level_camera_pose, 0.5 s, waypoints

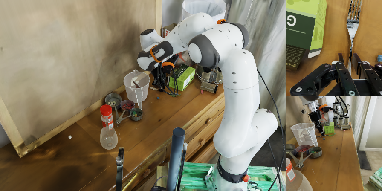R 102 1071 1130, 24 96 -10, -39 0 -92, 23. Camera 1091, 0 71 71, 100 0 0
R525768532524596490461500408023

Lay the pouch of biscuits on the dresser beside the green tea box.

R524760531524596490461500408022
